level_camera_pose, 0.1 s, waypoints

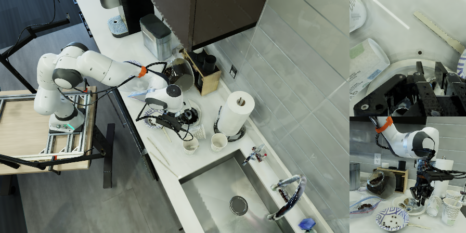R -8 1216 573, 0 100 -2, -90 1 44, 24. Camera 1307, 0 89 46, 100 0 0
R498804393500600498410501544024

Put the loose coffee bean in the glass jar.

R499807393500600500411501545023
